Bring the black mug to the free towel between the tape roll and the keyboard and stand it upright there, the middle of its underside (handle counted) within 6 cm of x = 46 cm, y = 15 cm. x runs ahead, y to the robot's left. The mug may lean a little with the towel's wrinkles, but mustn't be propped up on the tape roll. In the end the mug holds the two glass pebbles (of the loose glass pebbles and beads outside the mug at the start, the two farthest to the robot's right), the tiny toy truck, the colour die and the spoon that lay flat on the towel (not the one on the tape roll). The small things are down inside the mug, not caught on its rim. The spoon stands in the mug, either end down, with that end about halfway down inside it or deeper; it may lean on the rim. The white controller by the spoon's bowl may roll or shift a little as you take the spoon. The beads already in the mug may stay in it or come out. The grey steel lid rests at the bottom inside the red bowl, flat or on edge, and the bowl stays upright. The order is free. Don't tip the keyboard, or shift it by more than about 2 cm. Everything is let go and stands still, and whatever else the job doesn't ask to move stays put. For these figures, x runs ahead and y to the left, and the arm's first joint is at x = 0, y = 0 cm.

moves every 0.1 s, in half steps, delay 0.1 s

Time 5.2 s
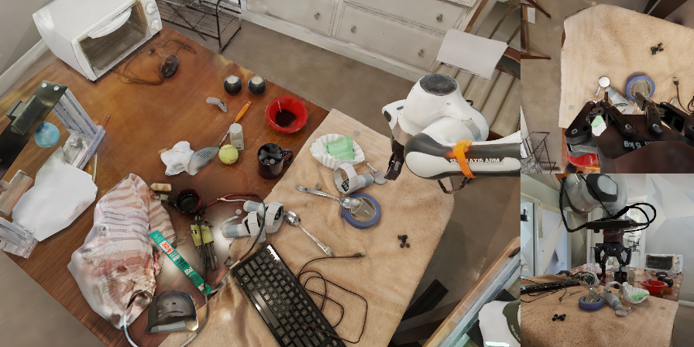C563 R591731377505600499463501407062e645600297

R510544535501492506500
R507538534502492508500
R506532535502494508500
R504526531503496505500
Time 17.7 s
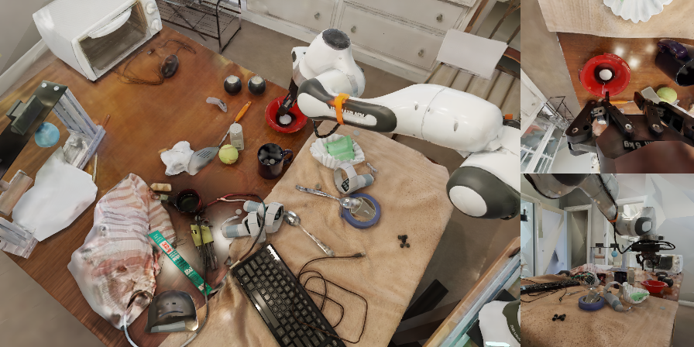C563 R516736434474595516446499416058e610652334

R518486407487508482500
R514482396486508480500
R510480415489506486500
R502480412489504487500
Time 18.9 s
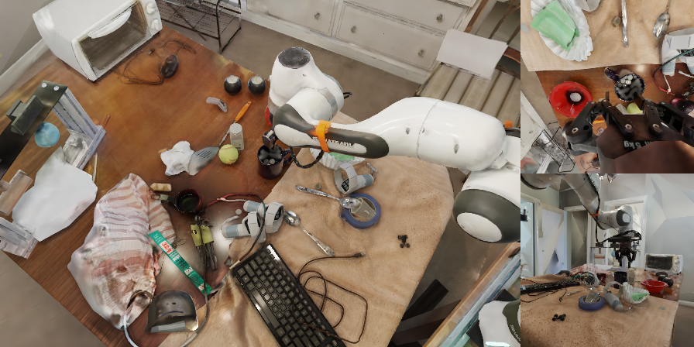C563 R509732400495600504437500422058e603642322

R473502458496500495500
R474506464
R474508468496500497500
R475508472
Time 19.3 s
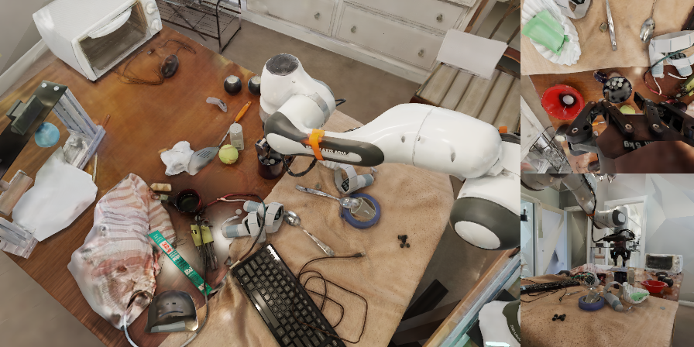C563 R506732393498600502437500423058e601643319

R478508477
R480506481497500499500
R482506482
R482506482
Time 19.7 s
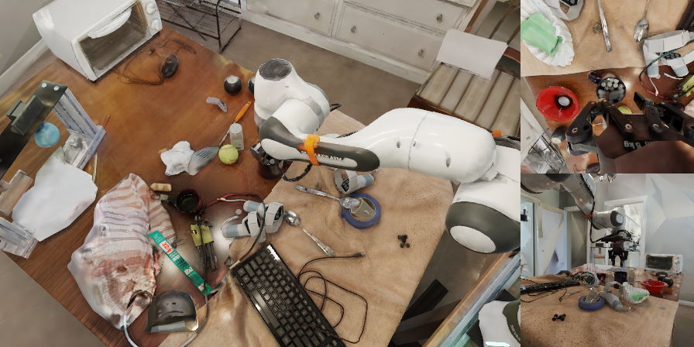C563 R503733390499600501436500423058e599644319

R482506480497498499500
R485506483
R488504488
R492504493
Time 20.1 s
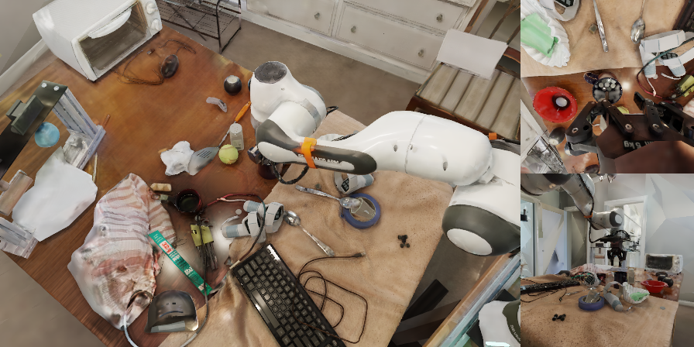C563 R502733388500600501436501424058e598646318

R493502495
R495502494
R495502494
R496502495
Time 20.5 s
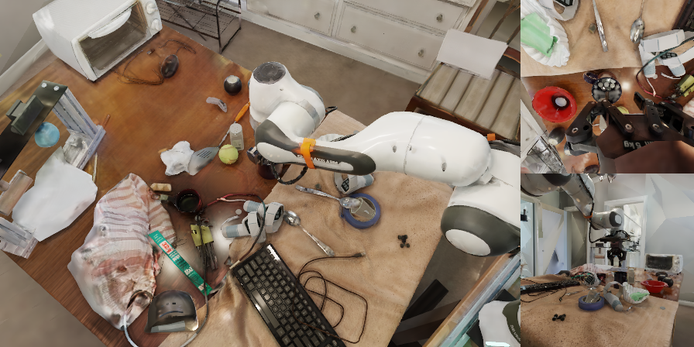C563 R501733388500600501436501424058e598646318

R496502495
R496502495
R496500497
hold
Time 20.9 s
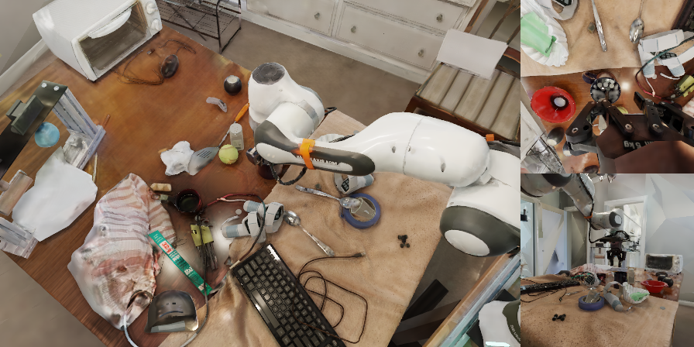C563 R501733387500600500436500423058e598647318

hold
hold
hold
hold
R499522503500500500487
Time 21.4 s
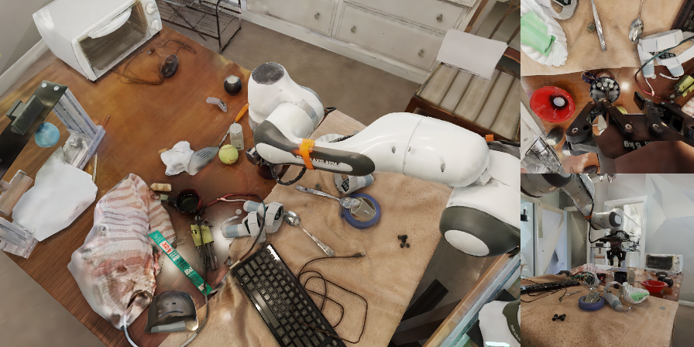C563 R501733387500600500436500423058e597647318

R495540504500500500487
R492552506500500500489
R490542507
R487536511
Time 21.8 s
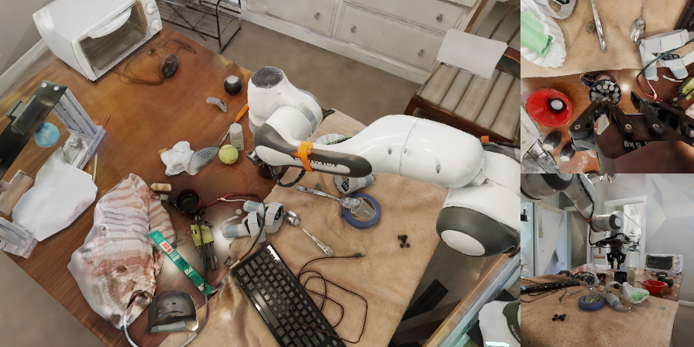C563 R501738387502600499436500423045e597649319

R486528511
R486526511
R485524510
R485522510
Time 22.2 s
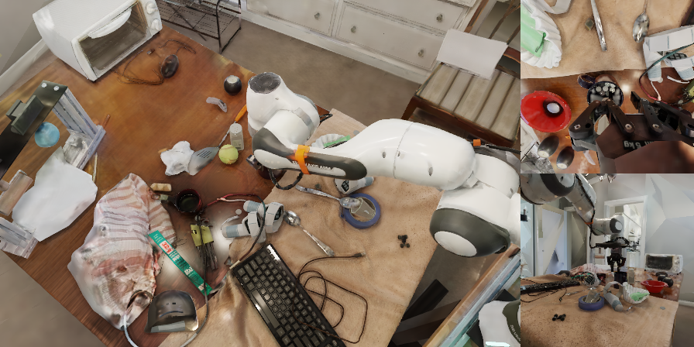C563 R501743387502600498436500423045e596653320

R485522510
R486520511
R486520511
R486514511504500505500
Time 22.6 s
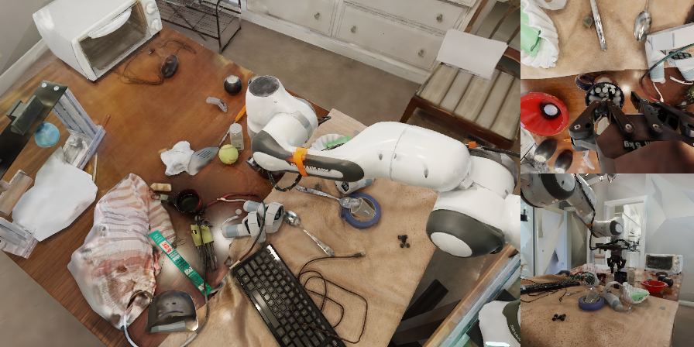C563 R501746387502600498436500423045e595656320

R486508511504500505500
R486504509504500505500
R486502509
R488502508
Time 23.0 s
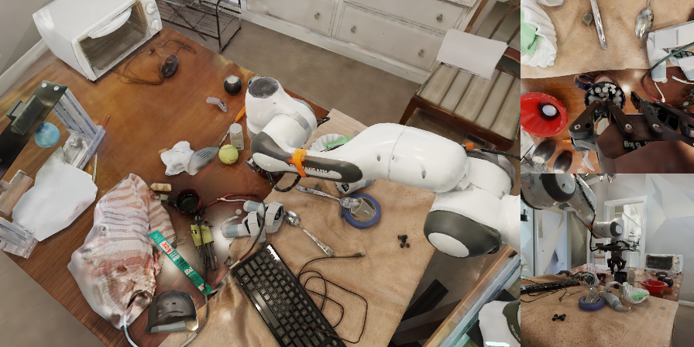C563 R500747388502600498436500423045e595657320

R490502507
R492504506
R494502505
R496502502
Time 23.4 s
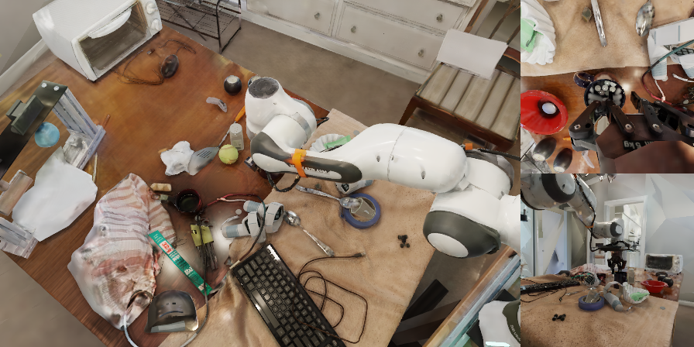C563 R499747389501600500436500423045e595658320

hold
hold
hold
hold
R502500499500500500460
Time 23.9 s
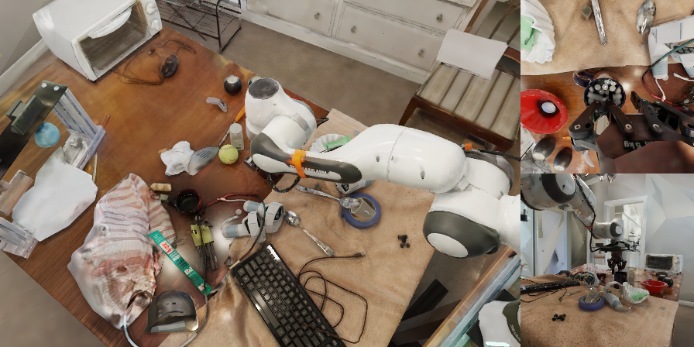C563 R499747389500600500436500423045e595658320

R502500499500500500460
R502500499500500500460
R502500499500500500468
R502498499500500500479
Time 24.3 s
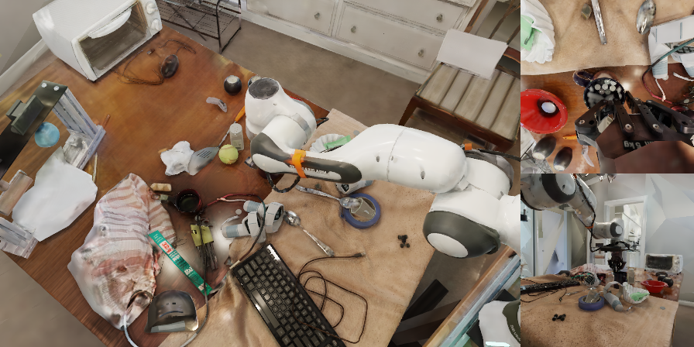C563 R498747389500600500436500423017e595658320

R504498498500500500489
R504500498498500501493
R504498498497500499493
R504452498497502499493
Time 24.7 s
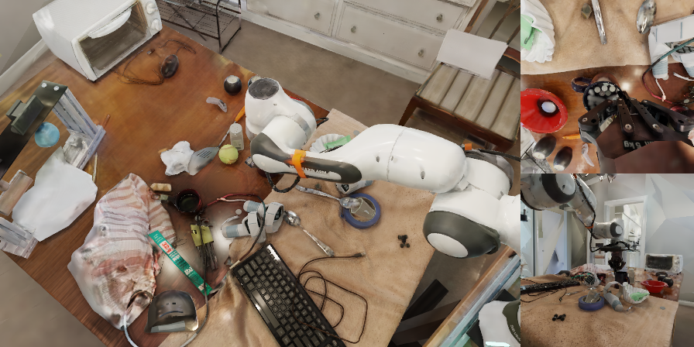C563 R498747389500600500436500423008e595657320

R505406497
R515372486497514499493
R528348471497526499493
R545368454496540497493
R559400438496548495493
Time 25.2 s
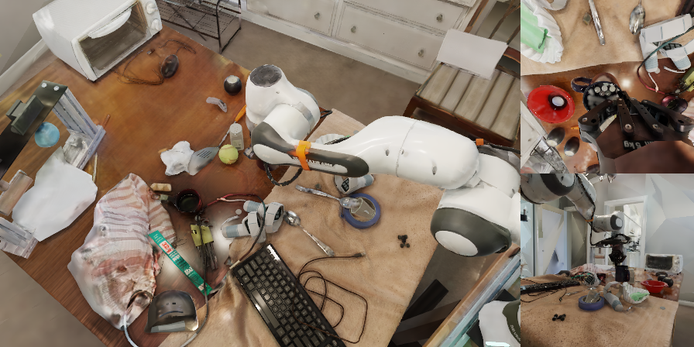C563 R498734390498600502431500427008e597651319

R570438429495552494493
R571462430496556495493
R571476435497556499493
R570480438498558501493
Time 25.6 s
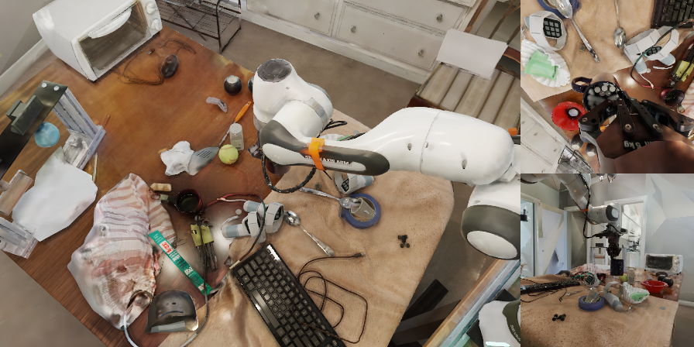C563 R505726382501600501416501446008e601636314

R568478438498558501493
R567476437499558503493
R564474438497558504493
R563474437497558504493
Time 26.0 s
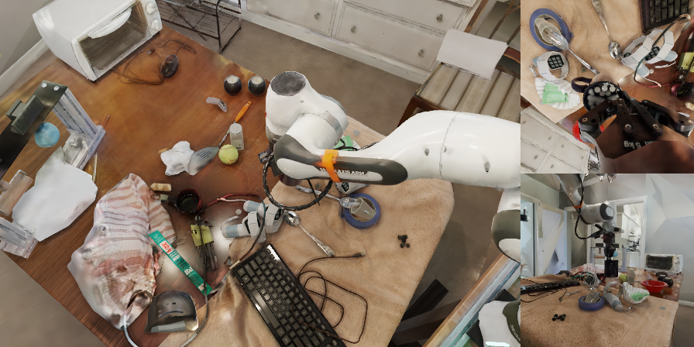C563 R513727375502600501404502471008e606625308

R562474439497560504493
R558474441498560505493
R556474440498560505493
R556474440498558505493
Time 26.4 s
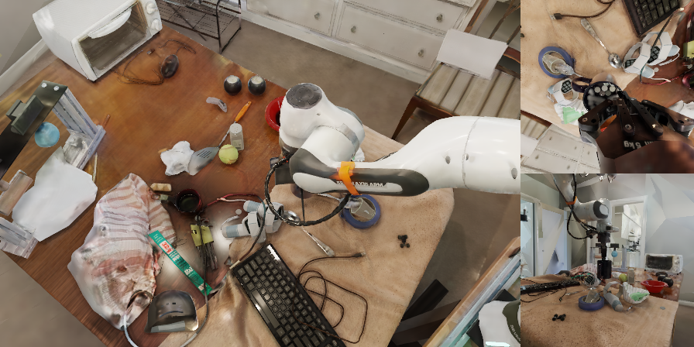C563 R521727367503600501400503498008e611617302

R556474440498558505493
R556476442498558505493
R564480438498560505493
R568484434498560505493
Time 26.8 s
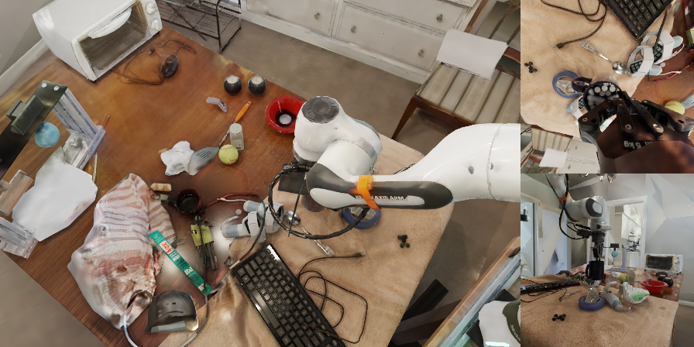C563 R528727359503600501403502525008e617611297

R573494434498552505493
R577500434498544505493
R573504440500538504493
R555496458500526504493
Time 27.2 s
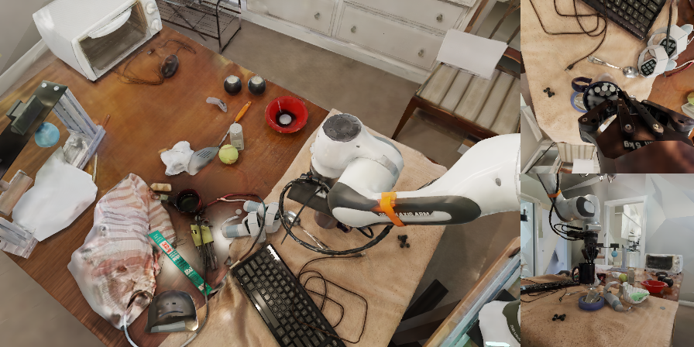C563 R538730350502600499412502548008e624606293

R545494469502518504493
R537494480503512505493
R532494484503508505493
R530494488502506504493
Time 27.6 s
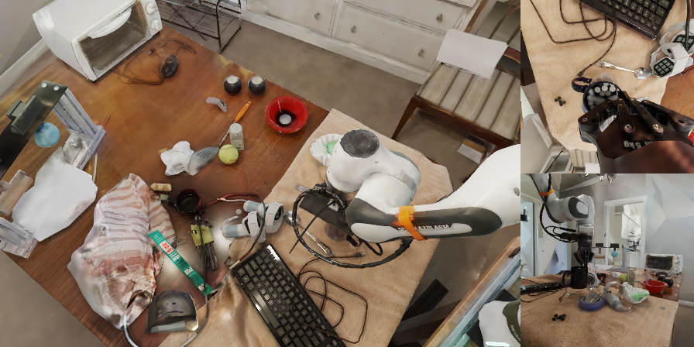C563 R546734344502600499416502554008e629603291

R523492491502506504493
R515488495502506504493
R512486497504506503493
R510484497504506503493
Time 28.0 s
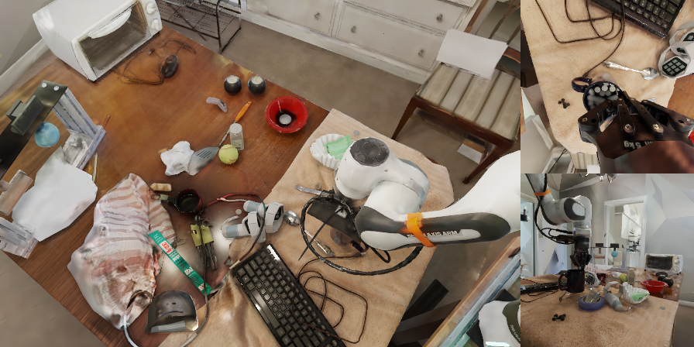C563 R550736341502600499416502555008e631602290

R508484498502506504493
R509484500502506504493
R504480505502506504493
R501478506502506504493
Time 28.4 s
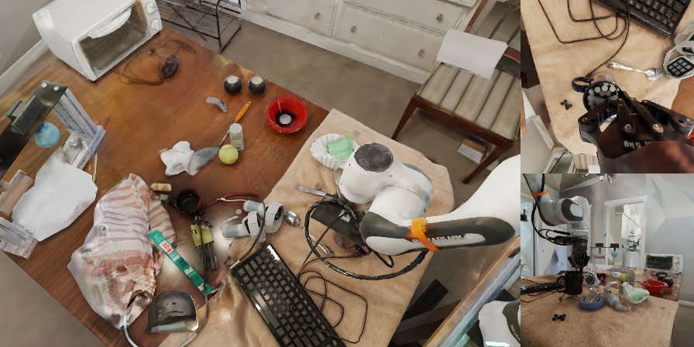C563 R552738339502600499416502555008e632601290

R495476509
R494474510
R494474510
R494476510
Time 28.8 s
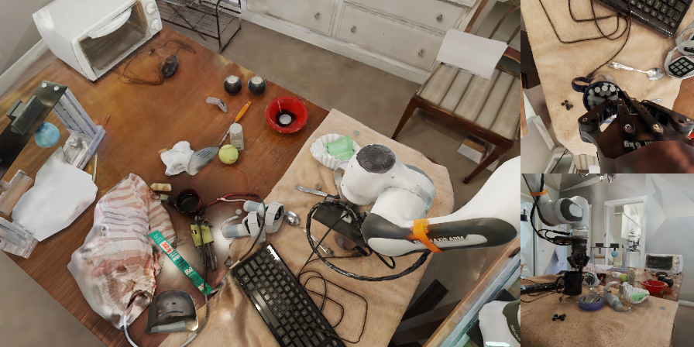C563 R553738339501600499417502555008e633601290

R494478510
R496484506
R499492503
hold
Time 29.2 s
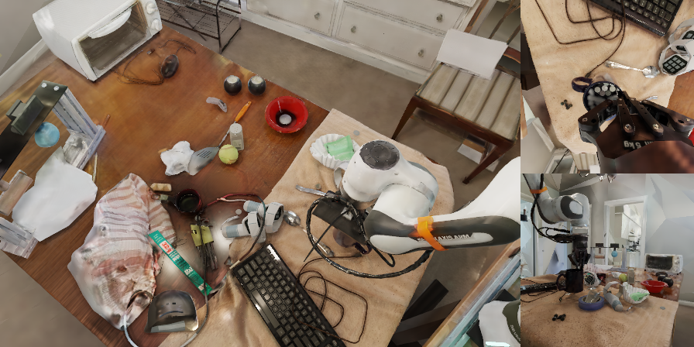C563 R552735340499600500418499557008e634600289

hold
hold
hold
hold
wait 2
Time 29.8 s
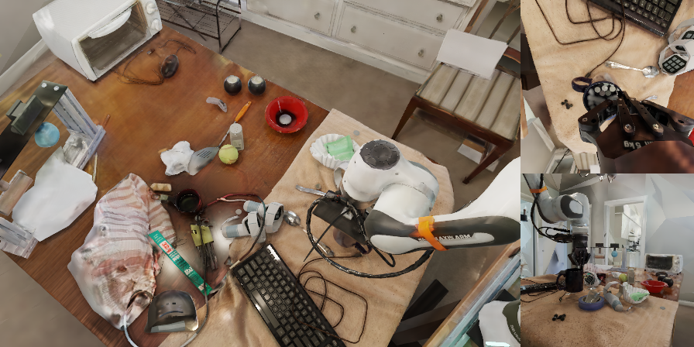C563 R552735340499600500418500557008e634600289

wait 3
R497502504
R494514501
R491526500
R488536499
R486538498
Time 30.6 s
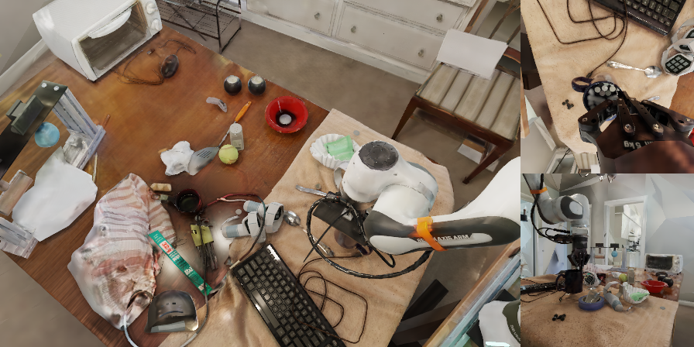C563 R553736340501600499418501557008e633601289

R480534501
R479524501
R478520500
R478520500501500506493
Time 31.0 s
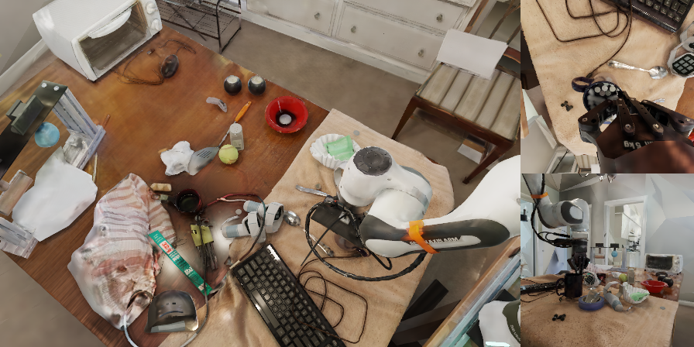C563 R553741340503600500418503557008e630602290

R477520498501500506493
R479524497501500506493
R479522497499502507493
R479516497499502507493
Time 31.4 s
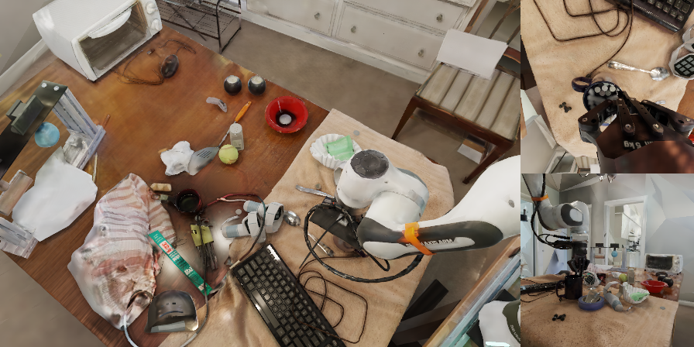C563 R553743339503600500417503556008e628603290

R479510499499502507493
R479508499499502507493
R481506498499502507493
R481508498499502507493
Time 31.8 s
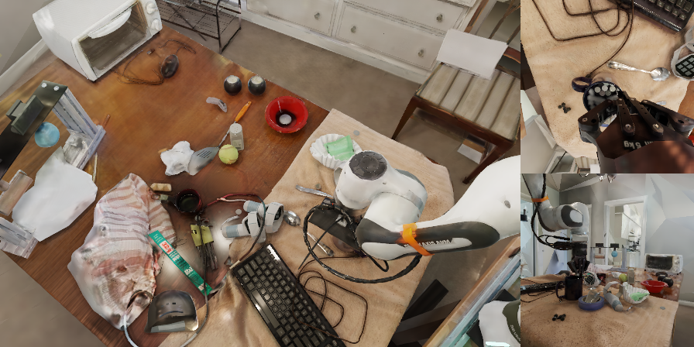C563 R552744339503600500417503556008e628603291

R484508499499502507493
R488508499
R494506501
R499506503
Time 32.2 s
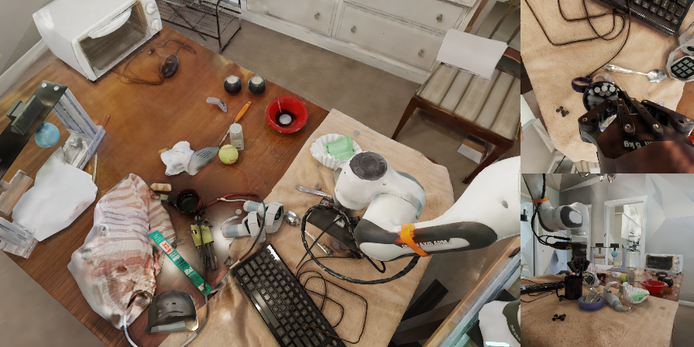C563 R550744339501600500418501557008e627604291

R501506502
R501506502
R501506502
R501506502
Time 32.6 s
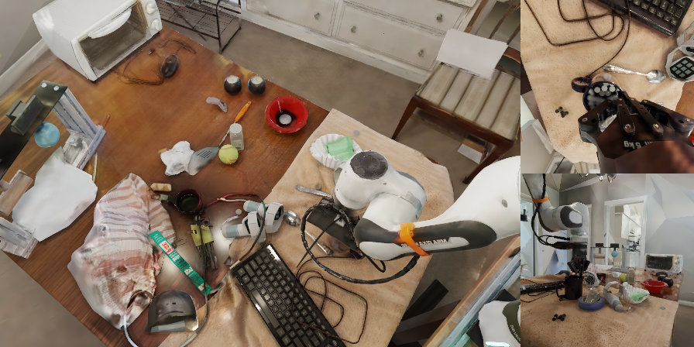C563 R550744339500600499418500557008e627604291

R501506502
R501506502
R503504501
R503504501
R503504501
R503504501502500499529
R503504501502500499529
R503504501502500499528
R507500497499500498517
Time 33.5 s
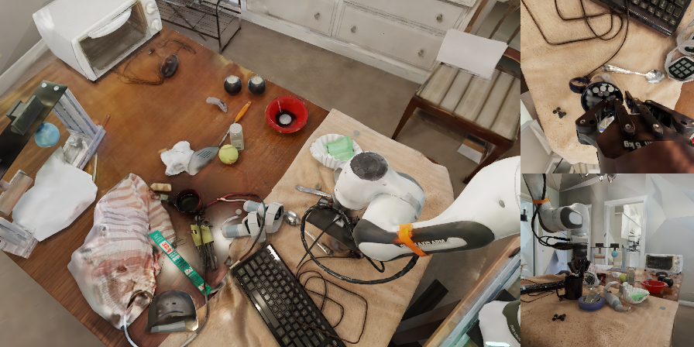C563 R549745340499600500418499557024e627604291

R506446495499500498508
R505396496
R516376524
R532372549498498496500
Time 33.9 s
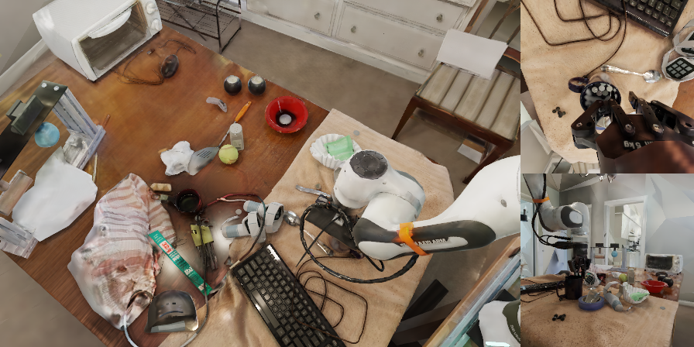C563 R548741340498600500418499557037e628603291

R549414574
R557458586499496494500
R557492590498496492500
R542504560498496492500
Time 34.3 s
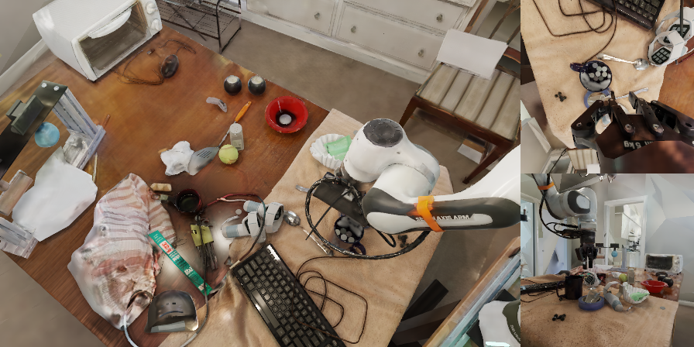C563 R552729351497600501418497557037e635601291

R535510559498496492500
R530512563497496493500
R533512577497496495500
R525508561497498495500
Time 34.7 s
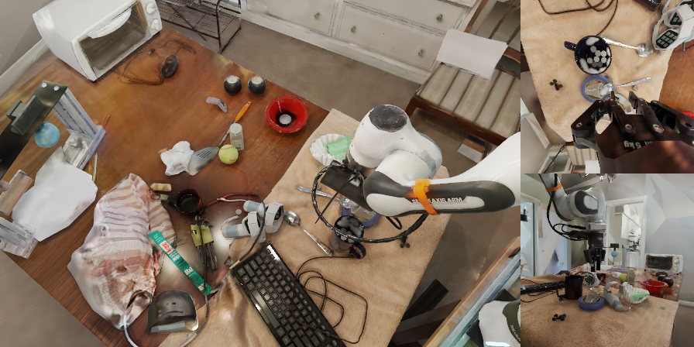C563 R557731361498600501417498555037e633602294

R525508566
R523510567496498497500
R526512578495496498500
R522508560
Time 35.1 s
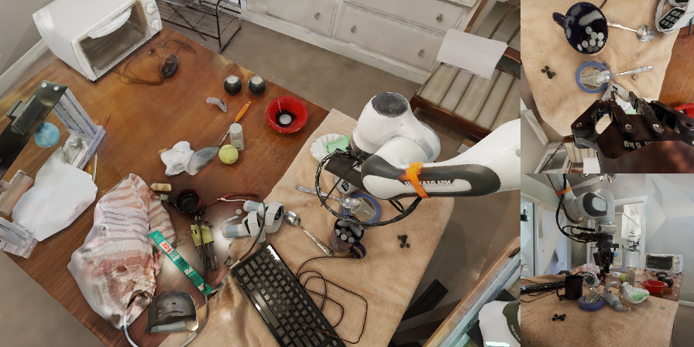C563 R561734371499600502416498554037e631604298

R524510564
R524510568
R526512578496498497500
R521506558496498495500
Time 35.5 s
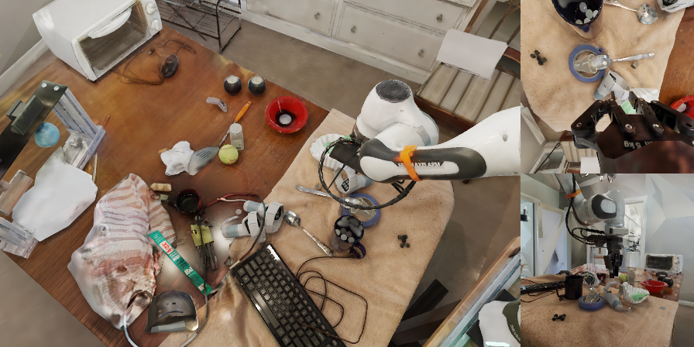C563 R565736382499600502416498554037e628607302

R523508562496498495500
R522508565494496496500
R526510576494496496500
R521506558494498496500
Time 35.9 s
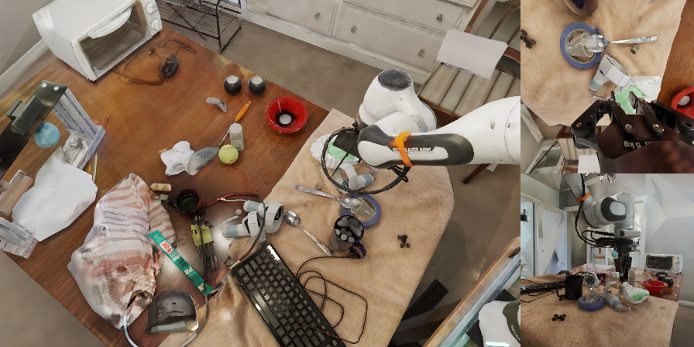C563 R568739393499600503415498553037e625610307

R521508563494498496500
R520508566494498496500
R523510576495496498500
R519506558493498499500
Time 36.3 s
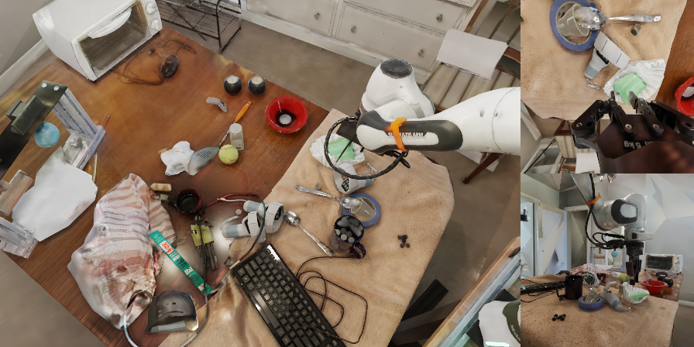C563 R572741403499600503415498552037e623614313

R520508561493498499500
R520508564492496497500
R519508571493496499500
R513506556493496499500
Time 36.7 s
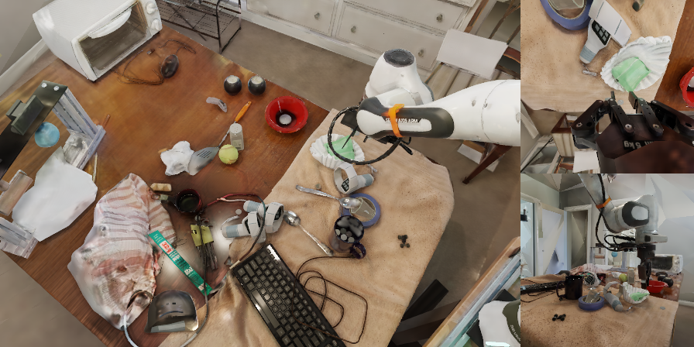C563 R576744414500600503414498551037e622619319

R511506550493498499500
R506504541493498499500
R504500536493498499500
R502498532493498499500
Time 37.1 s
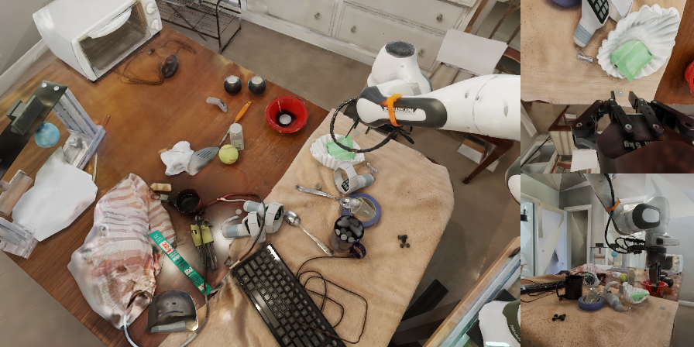C563 R579746423500600502414499551037e622624324

R503496525493498499500
R501494520493498499500
R501494515494498501500
R500494513494498501500
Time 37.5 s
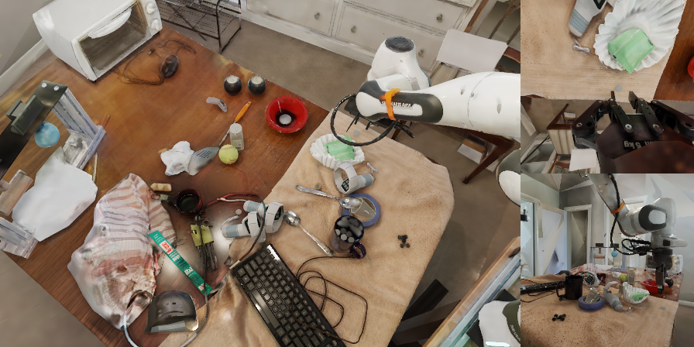C563 R581747427500600502414499550037e621628327

R501494511494498501500
R501492511493498499500
R500490504493498499500
R498490501493498499500
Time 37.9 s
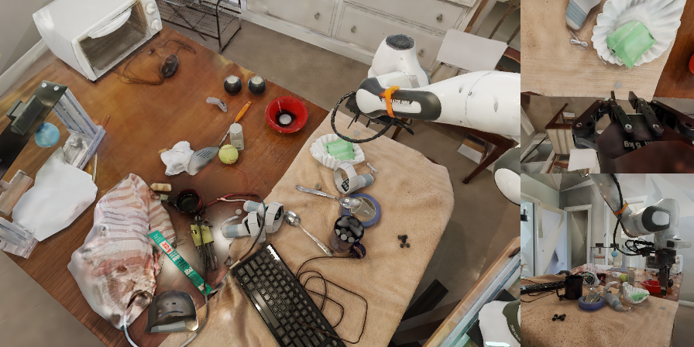C563 R581748430500600502413499550037e621629329

R496488495493498499500
R497488493494498501500
R497486493
R498486492
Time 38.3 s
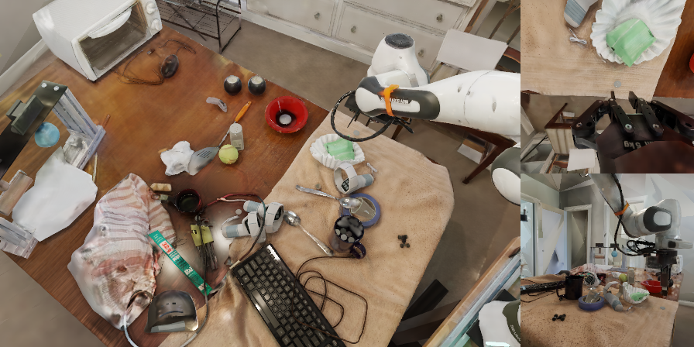C563 R581748431500600502413499550037e621630329

R498488492
R499490494
R500494496
R500496496
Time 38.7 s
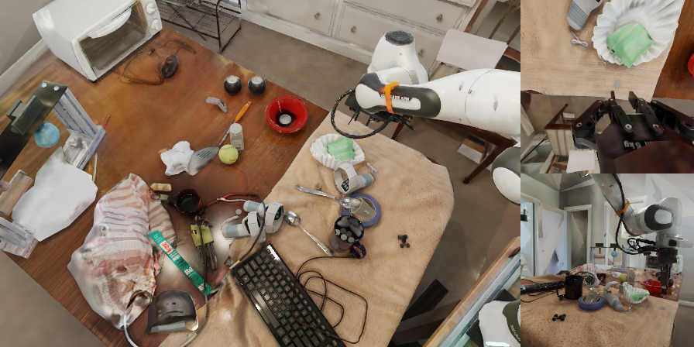C563 R581747430500600500413500549037e621630330

R501498497
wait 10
R500528496
R500550496
R499566498
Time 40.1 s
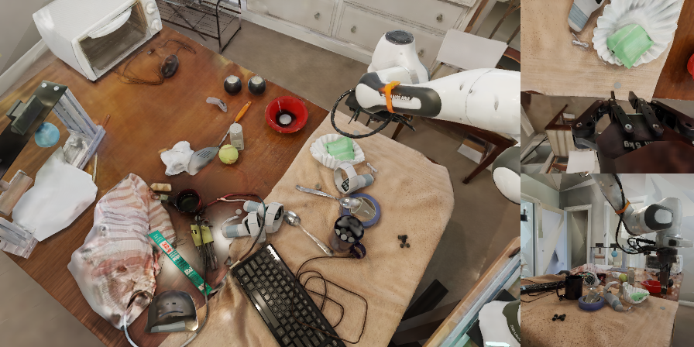C563 R581748430500600499413500549037e621630330

R496570506
R495568513
R495552518506500499500
R494544520506500499500
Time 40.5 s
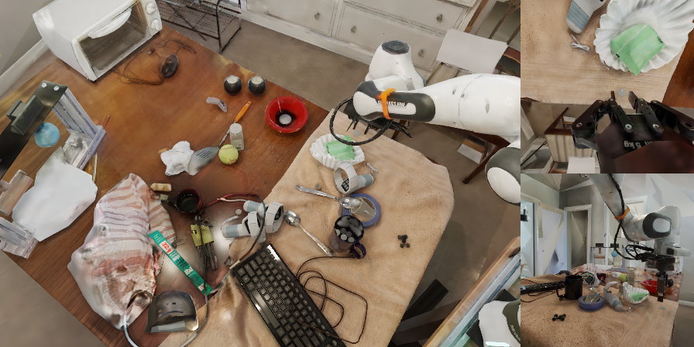C563 R581755427500600496413502549037e621633331

R494536520507500501500
R493534523507500501500
R493534523507500501500
R493534523507500501500
